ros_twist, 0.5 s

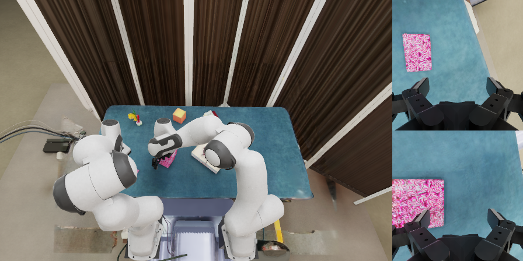R 352 205 52, -30 14 -95, -86 39 33, 85. L 282 437 127, -29 14 -95, -86 39 32, 85. Camera -199 12 1251, 55 -2 -83, 1 -100 3

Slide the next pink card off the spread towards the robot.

right_twist: {linear: {x: 0.000, y: 0.000, z: -0.002}, angular: {x: 0.00, y: 0.00, z: -0.01}}
right_gripper: {position: 0.085}
left_twist: {linear: {x: -0.001, y: -0.001, z: 0.001}, angular: {x: 0.00, y: 0.00, z: 0.00}}
left_gripper: {position: 0.085}
